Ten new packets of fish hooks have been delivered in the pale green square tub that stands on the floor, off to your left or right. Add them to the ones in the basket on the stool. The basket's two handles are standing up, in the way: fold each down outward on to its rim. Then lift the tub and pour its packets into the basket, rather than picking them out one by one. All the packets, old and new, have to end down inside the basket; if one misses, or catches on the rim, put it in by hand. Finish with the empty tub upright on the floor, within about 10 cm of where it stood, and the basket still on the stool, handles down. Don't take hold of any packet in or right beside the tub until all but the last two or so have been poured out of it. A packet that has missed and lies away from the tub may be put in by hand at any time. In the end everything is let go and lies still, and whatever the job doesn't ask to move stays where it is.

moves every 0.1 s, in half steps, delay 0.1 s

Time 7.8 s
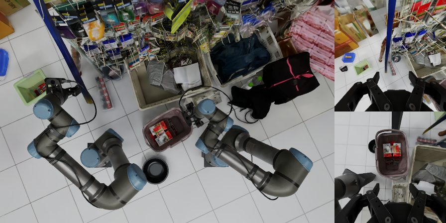C585 R540884277480597489453500588088 L377825311499587550600501499088

R600428541489506520500
R600426541489506518500
R600428541489504518500
R600428541491504518500
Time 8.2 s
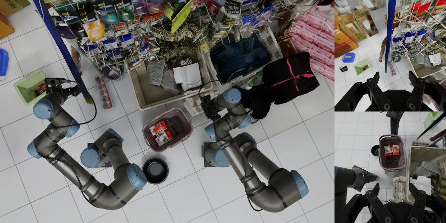C585 R561869286467593483456501590088 L377825311499587550600501499088

R598430541491506520500
R595434539491506520500
R578444532492504515500
R563456526494502511500
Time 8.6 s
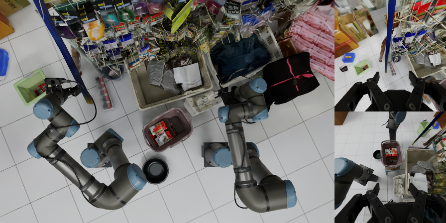C585 R576858292457588480459501591088 L377825311499587550600501499088

R532476513495502507500
R513490506
hold
hold
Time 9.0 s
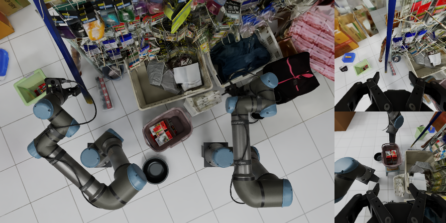C585 R582854294453585478460502592088 L377825311499587550600501499088

hold
L496502503
L484504513
L464510530500496500500
L443516548502494502500
L423522561502492502500
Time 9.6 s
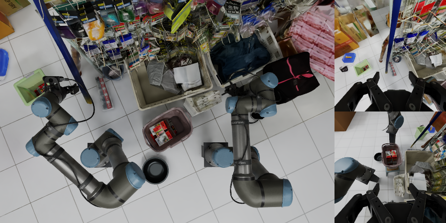C585 R582854294453585478460502592088 L373826314499587550600502500088

L406534572502492502500
L392546582502488500500
L378556588502486502500
L369572592502486502500
